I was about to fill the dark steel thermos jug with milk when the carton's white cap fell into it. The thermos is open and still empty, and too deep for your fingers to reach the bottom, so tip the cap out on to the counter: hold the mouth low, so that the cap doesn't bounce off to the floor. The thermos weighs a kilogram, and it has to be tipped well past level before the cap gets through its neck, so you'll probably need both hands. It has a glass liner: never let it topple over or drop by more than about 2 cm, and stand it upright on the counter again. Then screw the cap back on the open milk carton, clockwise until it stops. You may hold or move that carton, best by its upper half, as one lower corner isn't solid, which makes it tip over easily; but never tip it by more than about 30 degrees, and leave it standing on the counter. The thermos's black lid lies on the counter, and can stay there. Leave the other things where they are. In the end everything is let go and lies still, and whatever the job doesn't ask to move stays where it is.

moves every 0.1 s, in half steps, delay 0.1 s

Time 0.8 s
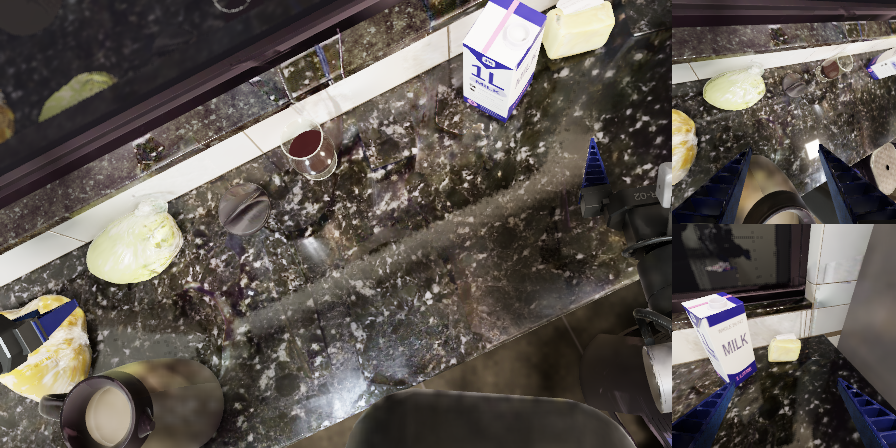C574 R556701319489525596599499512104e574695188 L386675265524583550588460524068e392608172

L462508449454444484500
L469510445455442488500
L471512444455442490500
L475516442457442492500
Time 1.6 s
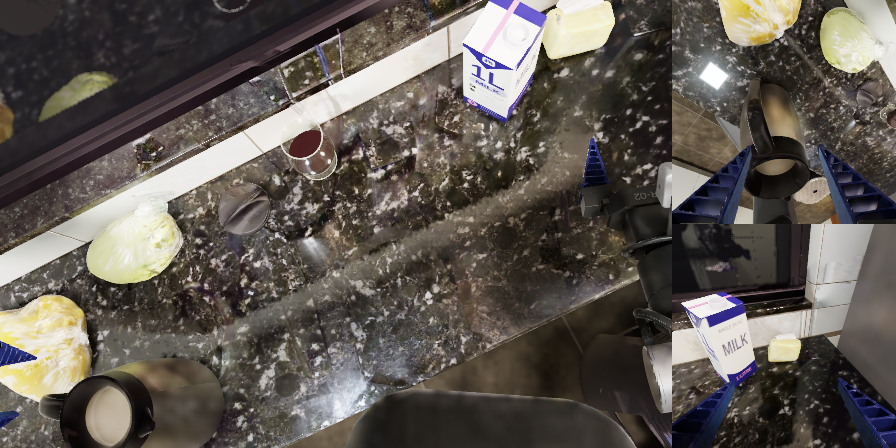C574 R556701319489525596599499512104e574695188 L375680242512599505525492596068e395589186

L490508472480472497500e482520502
L497504492492488499500
L498500498
hold
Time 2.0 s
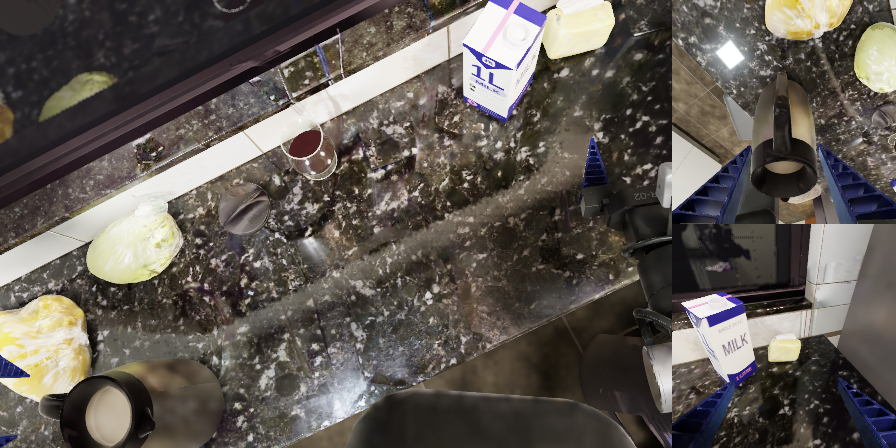C574 R556701319489525596599499512104e574695188 L374681239512599498513500599068e393590188

hold
hold
hold
L502522498500500500481
L503542496500498500481
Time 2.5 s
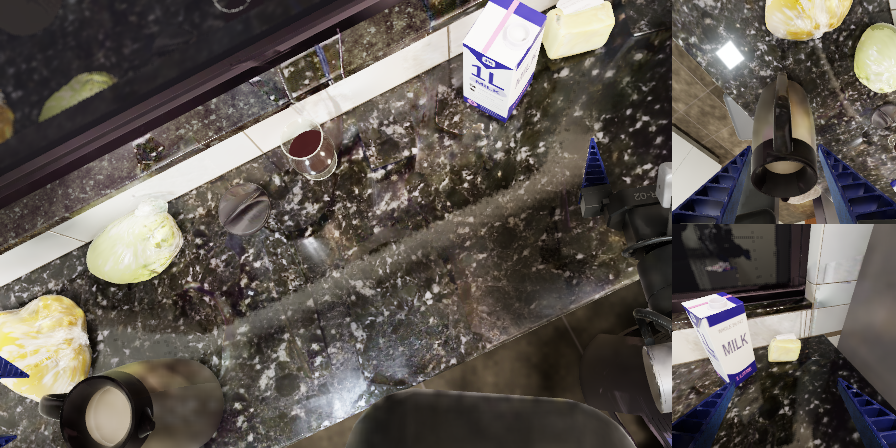C574 R556701319489525596599499512104e574695188 L374682239512599499513500599064e393590188

L507556495500498498489
L509562495e480526499
L511556495e480526499
L512548502
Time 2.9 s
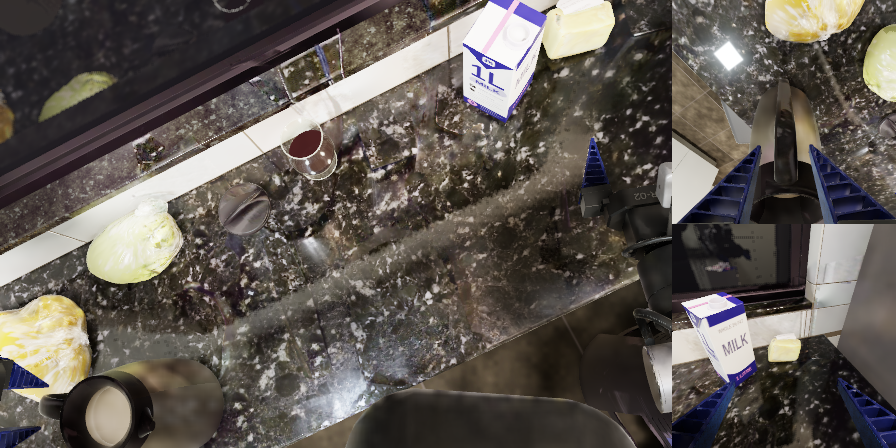C574 R556701319489525596599499512104e574695188 L375694238512599499513499599049e391593189

L504526499498500500460
L502508498498500500460
L500500500500500500466
L500500500500500500478
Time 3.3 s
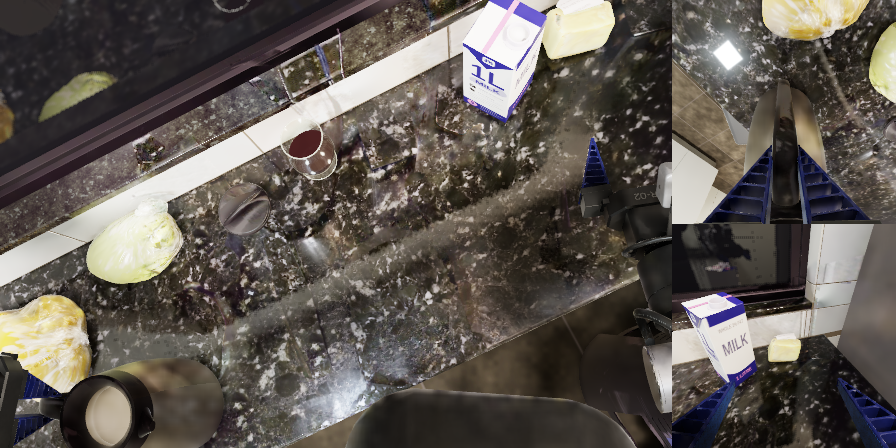C574 R556701319489525596599499512104e574695188 L375698238512599499513500599024e389595189

L500500500500500500478
L500500500500500500478
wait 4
R490502497496492501460 L502494514500510500490
R482504496491486505460 L504486529500522500490
